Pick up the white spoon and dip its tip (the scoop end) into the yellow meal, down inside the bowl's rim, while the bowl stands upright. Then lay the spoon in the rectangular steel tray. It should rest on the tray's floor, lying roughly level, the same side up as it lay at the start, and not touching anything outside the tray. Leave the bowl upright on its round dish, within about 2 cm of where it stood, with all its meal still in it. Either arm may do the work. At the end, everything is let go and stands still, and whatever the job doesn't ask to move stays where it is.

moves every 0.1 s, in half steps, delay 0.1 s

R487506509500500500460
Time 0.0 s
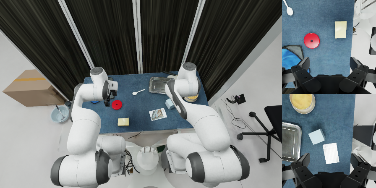C560 R560740382502600502506501400085e566657262 L436744376500600499505499400085e441657259

R477510521500500500460
R443526547500496500460
R412542571500496500465
R380560595496490502475
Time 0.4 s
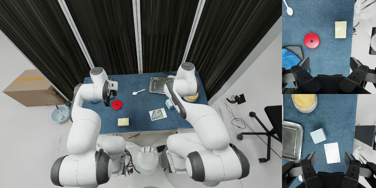C560 R556741385502600504508504400051e565655267 L436744376500600499505499400085e441657259

R363574610494486502485
R359584618492482502495
R359592622492480502500
R359598622492478504500
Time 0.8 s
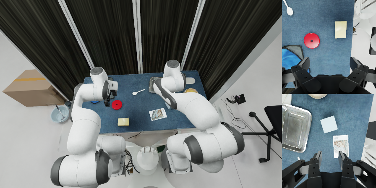C560 R538751399502600504518503402036e563650286 L436744376500600499505499400085e441657259

R361600622492478504500
R365606620494478504500
R367610621494478502500
R373618619496476500500
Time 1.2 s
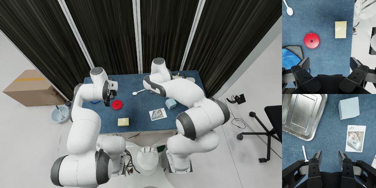C560 R518764414500600502529502404036e557651312 L436744376500600499505499400085e441657259

R377624617496476498500
R383634611496480498500
R390642606496482500500
R404642593498488500500
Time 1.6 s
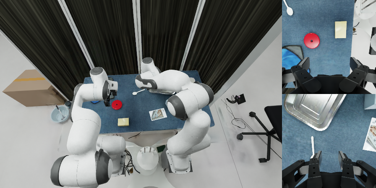C560 R502780427500600500541500409036e551659334 L436744376500600499505499400085e441657259

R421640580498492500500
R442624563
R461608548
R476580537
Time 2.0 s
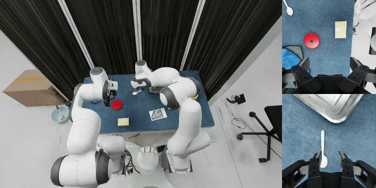C560 R493796434499600498544499410036e546669349 L436744376500600499505499400085e441657259

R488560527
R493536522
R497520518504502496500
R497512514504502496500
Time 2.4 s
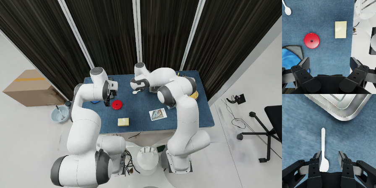C560 R491804437499600498544498410036e543675355 L436744376500600499505499400085e441657259

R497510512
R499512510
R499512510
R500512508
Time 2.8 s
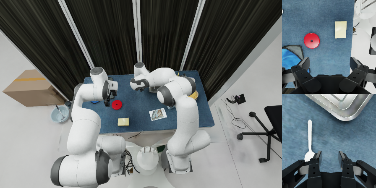C560 R491804437500600499544499410036e543675355 L436744376500600499505499400085e441657259

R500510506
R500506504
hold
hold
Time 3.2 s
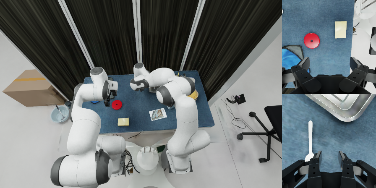C560 R491806438501600499544499410036e542676356 L436744376500600499505499400085e441657259

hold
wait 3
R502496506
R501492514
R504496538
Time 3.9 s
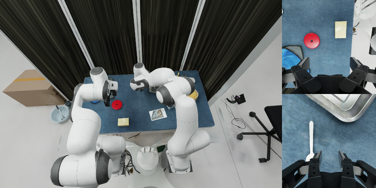C560 R490805439500600500544500410036e542677356 L436744376500600499505499400085e441657259

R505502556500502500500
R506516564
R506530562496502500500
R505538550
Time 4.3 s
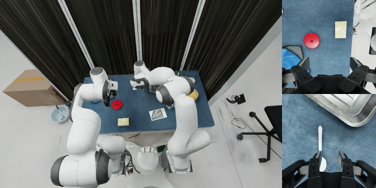C560 R491805447500600502541502409036e542680358 L436744376500600499505499400085e441657259

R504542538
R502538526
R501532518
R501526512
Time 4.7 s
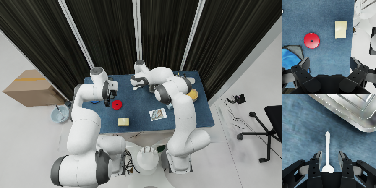C560 R491810451500600502540501408036e541685362 L436744376500600499505499400085e441657259

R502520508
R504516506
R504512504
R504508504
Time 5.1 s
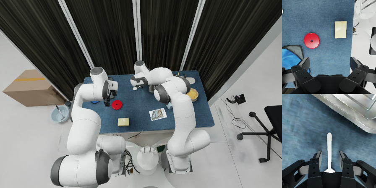C560 R491814452500600501540501408036e540688364 L436744376500600499505499400085e441657259

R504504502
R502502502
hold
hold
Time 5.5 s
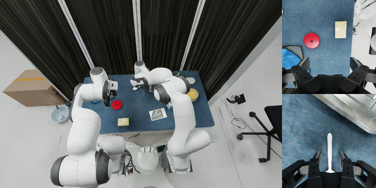C560 R491814452500600501540501408036e540689364 L436744376500600499505499400085e441657259

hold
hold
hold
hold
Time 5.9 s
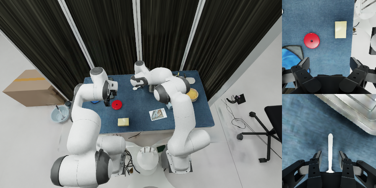C560 R491814453501600500542500409036e540689364 L436744376500600499505499400085e441657259

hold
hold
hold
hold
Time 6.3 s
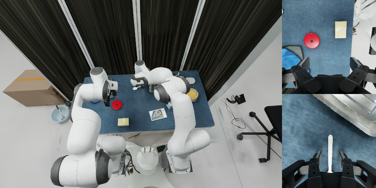C560 R492814453501600500542500409036e540689365 L436744376500600499505499400085e441657259

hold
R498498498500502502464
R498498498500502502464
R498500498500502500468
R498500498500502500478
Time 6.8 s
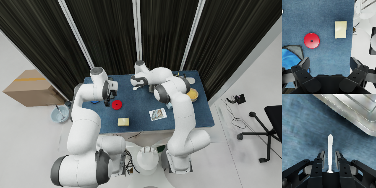C560 R492814453501600500542500409012e540689365 L436744376500600499505499400085e441657259

R498500498500502500488
R498500498500502500493
R500500498500502500493
R500500498500502500493
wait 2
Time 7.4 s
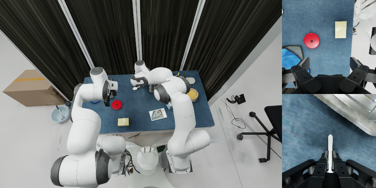C560 R492814453501600500542500409008e540689365 L436744376500600499505499400085e441657259

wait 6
R500486498
R500472498
R512438497
R524404493
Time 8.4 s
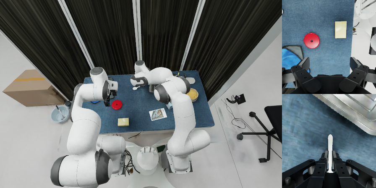C560 R491814453500600500541500409008e541688364 L436744376500600499505499400085e441657259

R569382484502502494493
R610374470503504490493
R653388455505510482493
R682406444507514476493
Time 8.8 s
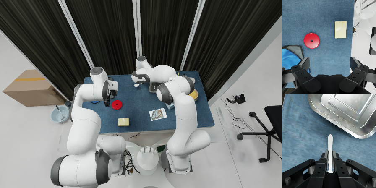C560 R501798453503600501537500407008e545679358 L436744376500600499505499400085e441657259

R696426435510518469493
R699436427510520465493
R695444425512524463493
R689446427512524461493
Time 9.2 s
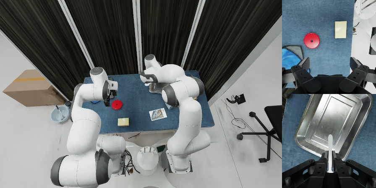C560 R529789446518598503527498404008e551667348 L436744376500600499505499400085e441657259

R686448429512524461493
R684450431510526461493
R682452430508526458493
R682454432508526458493
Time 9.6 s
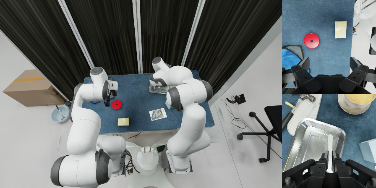C560 R553785439534594503515498401008e555661340 L436744376500600499505499400085e441657259

R680458434506526458493
R680462436504526458493
R680468438503526456493
R682472442503528456493
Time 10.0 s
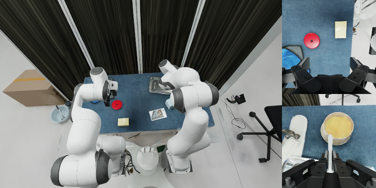C560 R580781430553585498499498400008e559658335 L436744376500600499505499400085e441657259

R679482448502524462493
R679492456500520466493
R656510465500514474493
R638526474499510480493
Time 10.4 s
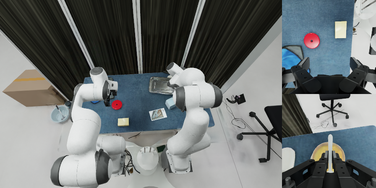C560 R609779421567573489484499401008e562658336 L436744376500600499505499400085e441657259

R597544488501504486493
R564558500502498492493
R536558508502496494493
R517556511502496496493
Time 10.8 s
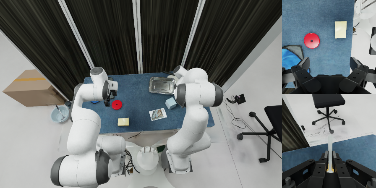C560 R620784418569571485481499402008e564660340 L436744376500600499505499400085e441657259

R509544515502496496493
R509536519504494496493
R509524521504494496493
R509518523504494494493
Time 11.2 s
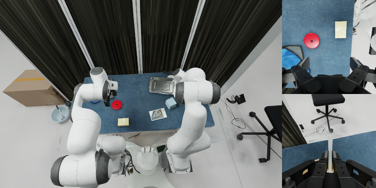C560 R620791417569571485480498402008e564662344 L436744376500600499505499400085e441657259

R511514521504494496493
R509512523504494496493
R509508521502494496493
R511506521502496496493
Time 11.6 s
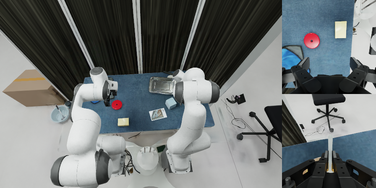C560 R620794417569571485481498402008e564663345 L436744376500600499505499400085e441657259

R511504521502496496493
R511504519502496496493
R509504519502496496493
R509502517502496496493
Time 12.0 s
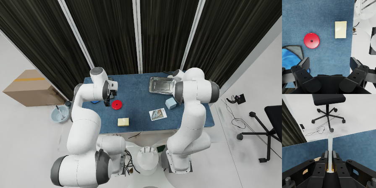C560 R620794418569570485481499402008e563664346 L436744376500600499505499400085e441657259

R509502517502496496493
R507502512
R506502506
R504500502
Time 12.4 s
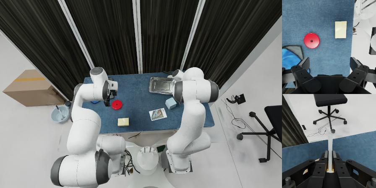C560 R621794420571569487482499402008e563665347 L436744376500600499505499400085e441657259

hold
hold
hold
hold
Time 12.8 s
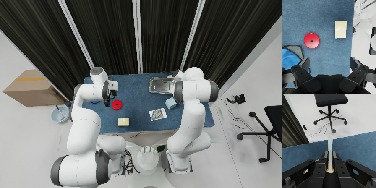C560 R621794420571569487482500402008e563664347 L436744376500600499505499400085e441657259

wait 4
R502486498
R504474498
R504442498
R504412500
R473402510500498504493
R443402519498500508493
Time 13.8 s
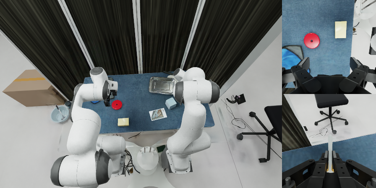C560 R622787422571569489483502401008e564662344 L436744376500600499505499400085e441657259

R394432532501500524493
R355462544500500540493
R335494553501500552493
R330514556503500560493
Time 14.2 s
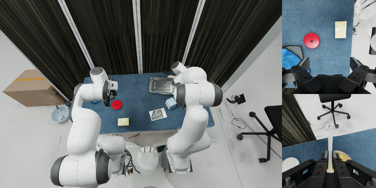C560 R606780429560579492483503402008e563659339 L436744376500600499505499400085e441657259

R332532558504500564493
R336544563506498566493
R340556565506498564493
R342566567506498564493
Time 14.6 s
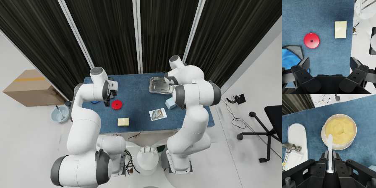C560 R582783438533594496482502402008e562660340 L436744376500600499505499400085e441657259

R346576565505498558493
R348580565503498552493
R368580559502498538493
R385580551500496528493
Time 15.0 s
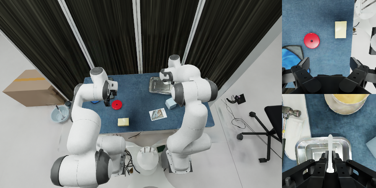C560 R564792445511599500481502402008e561664346 L436744376500600499505499400085e441657259

R411574541499496518493
R430570532499498514493
R449562523497498510493
R459554516498500508493
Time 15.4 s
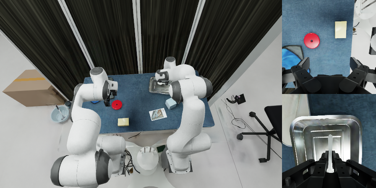C560 R553803450504600501483501401008e560671355 L436744376500600499505499400085e441657259

R465544512498500508493
R469538510498500508493
R470530506500500506493
R472526506500502506493
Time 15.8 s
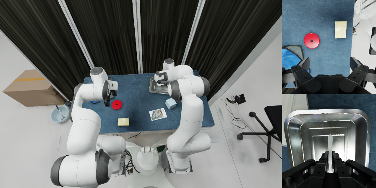C560 R552809451503600500483501401008e559675358 L436744376500600499505499400085e441657259

R472520504500502506493
R474516502498502506493
R474512502498502506493
R474508502498502506493
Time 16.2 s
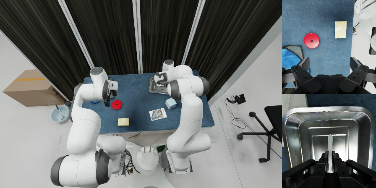C560 R551811452503600500483501401008e559676359 L436744376500600499505499400085e441657259

R474506502498502506493
R474506502498502506493
R474506500498502506493
R478504501
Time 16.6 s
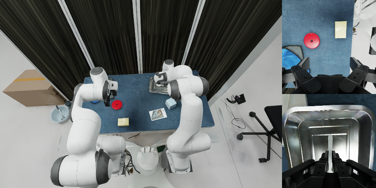C560 R550812452502600500482501402008e559677360 L436744376500600499505499400085e441657259

R484504499
R492502500
hold
R504498498
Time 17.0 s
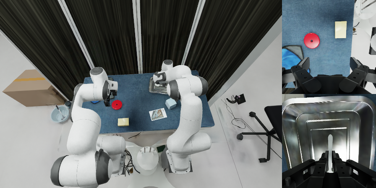C560 R548812452501600500482500402008e558677360 L436744376500600499505499400085e441657259

R504498496
R504498496
R504498496
R504498498
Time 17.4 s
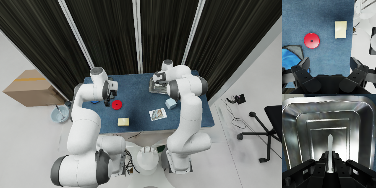C560 R548812452500600499482499402008e558677360 L436744376500600499505499400085e441657259

R504498498
R504498498
R504496498
R502496498
R502498498
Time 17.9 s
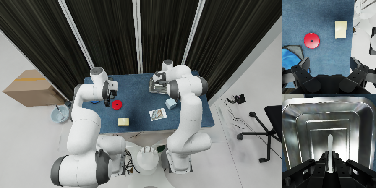C560 R548812452500600499482499402008e559677360 L436744376500600499505499400085e441657259

R500498498
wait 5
R500498498500500500540
R500498498500500500540
R500498498500500500540
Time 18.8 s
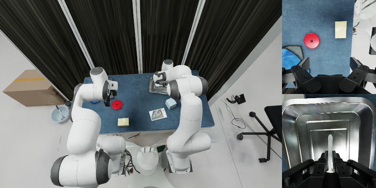C560 R548812452500600499482499402020e559677360 L436744376500600499505499400085e441657259

R500498498500500500540
R500498498500500500540
R500498498500500500540
R500498498500500500537
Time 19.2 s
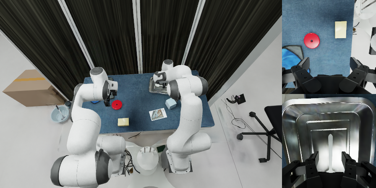C560 R548812452500600499482499402053e559677360 L436744376500600499505499400085e441657259

R500500498500500500527
R500500498500500500518
R500500498500500500509
hold
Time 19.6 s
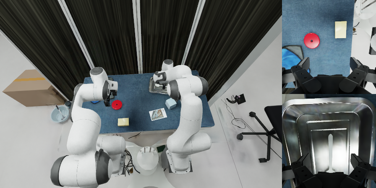C560 R548812452500600499482499402085e559677360 L436744376500600499505499400085e441657259

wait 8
R500492500
R500484500
R500460500
R500440498
R500410498
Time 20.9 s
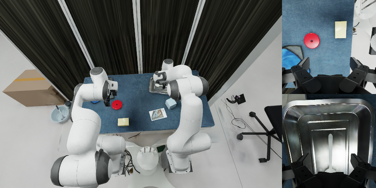C560 R548809452501600500482500402085e559675358 L436744376500600499505499400085e441657259

R498386496
R498382496
R498386494
R498414492
